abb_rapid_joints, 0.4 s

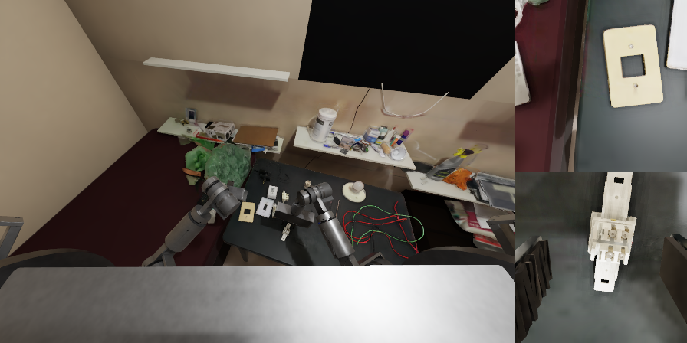R joints 109 -100 -93 -81 -14 100 40, 391 -156 91, 5 4 -100, -33 -94 -5, 49. L joints 67 109 -55 -86 22 102 -34, 483 119 229, 40 -9 -91, -22 -97 0, 96. Torso joints 171. Base. Camera 62 1 953, 62 0 -79, 0 -100 0
T_ROB_R: MoveAbsJ [109.2,-99.6,-93.1,-80.5,-14.0,99.7,39.8], vmax, fine, tool0;
T_ROB_R: g_MoveTo 49.5;
T_ROB_L: MoveAbsJ [66.7,109.0,-55.2,-86.1,21.9,102.3,-34.4], vmax, fine, tool0;
T_ROB_L: g_MoveTo 96.0;
Set_torso [170.7];
Set_base [0.0,0.0,0.0];

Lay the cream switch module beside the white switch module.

T_ROB_R: MoveAbsJ [107.7,-89.5,-95.1,-86.5,2.0,92.4,15.4], vmax, fine, tool0;
T_ROB_R: g_MoveTo 57.8;
